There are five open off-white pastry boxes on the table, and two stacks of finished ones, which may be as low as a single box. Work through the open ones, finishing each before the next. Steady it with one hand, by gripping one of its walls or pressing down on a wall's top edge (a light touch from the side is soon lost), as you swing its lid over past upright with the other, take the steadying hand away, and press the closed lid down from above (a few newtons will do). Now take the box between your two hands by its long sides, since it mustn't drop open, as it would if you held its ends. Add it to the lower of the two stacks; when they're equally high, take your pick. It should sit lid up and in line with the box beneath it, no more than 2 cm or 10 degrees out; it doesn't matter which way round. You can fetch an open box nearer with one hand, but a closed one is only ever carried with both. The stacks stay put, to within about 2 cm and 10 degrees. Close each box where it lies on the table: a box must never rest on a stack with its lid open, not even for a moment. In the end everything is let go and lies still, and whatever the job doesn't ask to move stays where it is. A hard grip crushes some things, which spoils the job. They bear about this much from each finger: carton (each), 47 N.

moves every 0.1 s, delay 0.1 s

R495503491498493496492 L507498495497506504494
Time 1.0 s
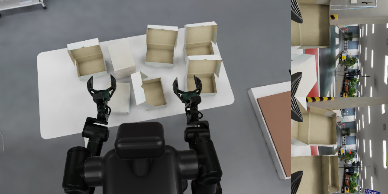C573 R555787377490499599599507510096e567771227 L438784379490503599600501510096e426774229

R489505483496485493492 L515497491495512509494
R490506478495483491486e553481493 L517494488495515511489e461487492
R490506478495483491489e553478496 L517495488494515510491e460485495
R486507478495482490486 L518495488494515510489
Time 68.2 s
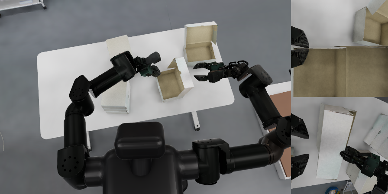C573 R566779372437572529480449584035e625718272 L521812386557581515525501403002e433729316

L503510499
L503510499
L503509499
L503508498
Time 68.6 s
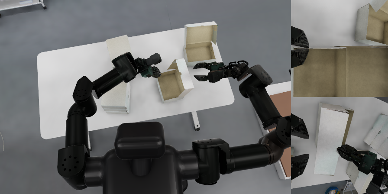C573 R566779372437572529480449584035e625718272 L522816386557581515525500403002e436731315

L503508499
L503508499
L502505498
L501502498
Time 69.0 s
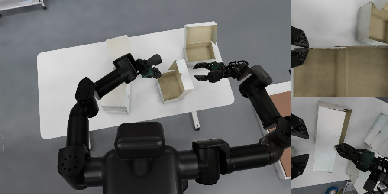C573 R566779372437572529480449584035e624718272 L522819385557581515525500403002e438732315

L501501499
L501501499
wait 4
R495515500500499500500
R490529501
R490526499499499501500
R481513495
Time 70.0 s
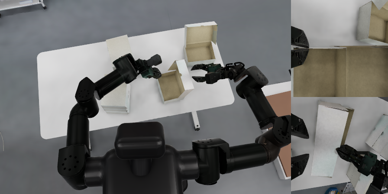C573 R563786373437572528479449584035e623722273 L522819385557581514524500403002e438732315

R471506492
R468504488
R469505487
R467506488
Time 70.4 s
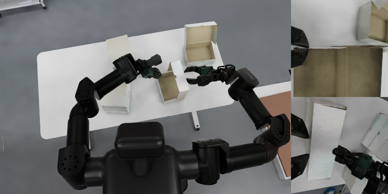C573 R553788371437572529480449584035e622724274 L522819385557581514524500403002e438732315

R472505489
R483504492 L500500499500501500514
R490504496 L499498499500501500508
R492504496 L494491499500500500512
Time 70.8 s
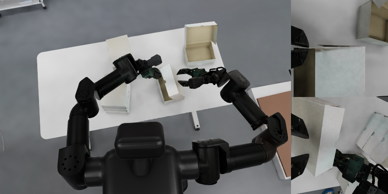C573 R544789369437572528480449584035e622726274 L523819385557581514524500403006e437732315

R493504496 L489483500500500500507
R495505497 L483473501501500500509
R495505497 L480467499501500499506
R495505497 L480466500
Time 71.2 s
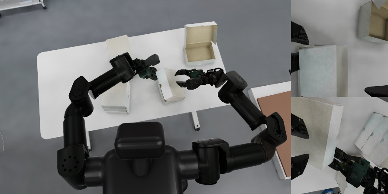C573 R542790368437572528479449584035e621727274 L518814382557581512523499403016e430729315

R491513496 L479467499503499501500
R488521495 L479467496504499501500
R490519494 L485474497503500500500
R493523496 L490491494507500503507
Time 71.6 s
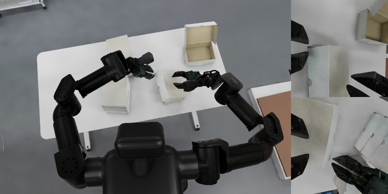C573 R538795367437572528479449583035e620731275 L510803380556582515524501403019e419725314

R493531497 L495503489511499506507
R493533495 L499513482512500507509
R497526496 L501516483511500506506
R499519498 L501516485509500505500e496518491
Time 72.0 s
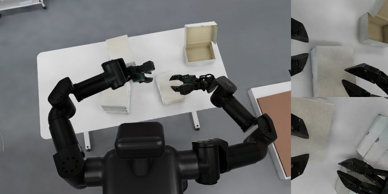C573 R536806366437572528479449584035e617736275 L508805377549582529525519405026e414726312

R500512498e495509499 L500509492505500503500e498512494
R500508498e496507499 L502506493504500502505
R500505500 L500504497506499503505
R501505500 L501507493505500502500
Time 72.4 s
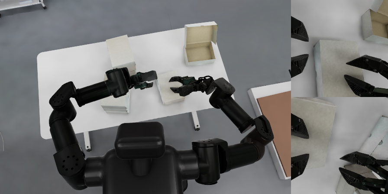C573 R536810366437572528479449584035e615739275 L508810373545582537524529407031e413731309

R500505499 L501505494504500502500
R501506499 L500504496504500502500
R501507499 L500504497504500502500
R502508498 L501504496503500502500
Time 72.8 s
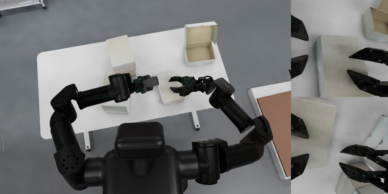C573 R535810367436571528480449583035e615739275 L508813371542580542523535409033e413734308

R502509498 L501504496503500502500
R503509497
R503509497
R503509496 L500497502
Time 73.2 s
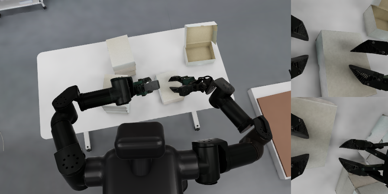C573 R535810367436571529480448583035e615740275 L508815369541580544522538410033e414735308

R503509497 L500497503
R503509496 L500497503
R503509496 L500497502
R503509496 L500498501
R504509496
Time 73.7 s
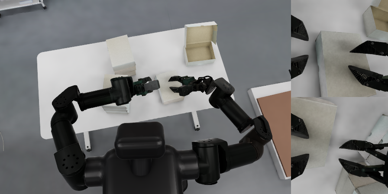C573 R535810367436571529480448583035e615740275 L508814369541580544522538410033e414735308

R503509496
R503509496
R514499501 L504504496
R525490505 L508508492
R523490507 L508508491
R524494509500500499500 L506508491
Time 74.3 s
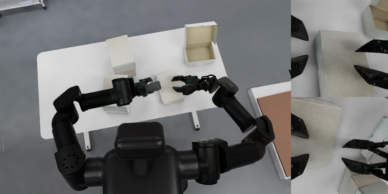C573 R539809367436572527479450584035e616738275 L510815369541579545523539411033e414736308

R530500508 L506509491
R536502512 L508510490
R529514510 L509511489
R523526507 L509512488
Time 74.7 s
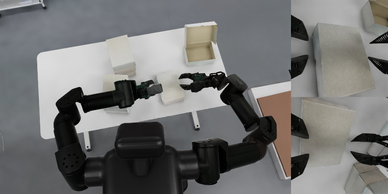C573 R552809370437572527478450584035e616736276 L513818365541579545523539411033e416738307

R513522503 L507510490
R502518500 L506507494
R496520499 L507506497
R491519495 L510505498
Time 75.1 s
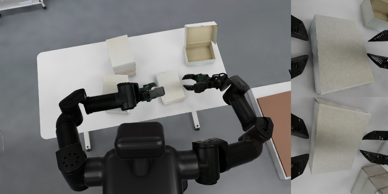C573 R556817372437573528479450584035e614740278 L516820363541580545523539411033e419741306

R490512495 L512504499
R490505496 L511503501
R490503495 L509502502
R491497496 L506496502
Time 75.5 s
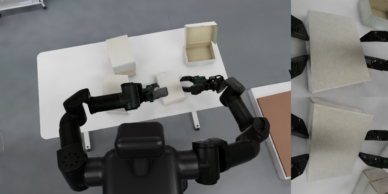C573 R553821371437573528479450584035e612742278 L519821362540580544522539410033e422742307

R490491496 L506489501
R484476502 L500474506
R478465508 L494461512
R474461512501498502500 L490459517502500498500
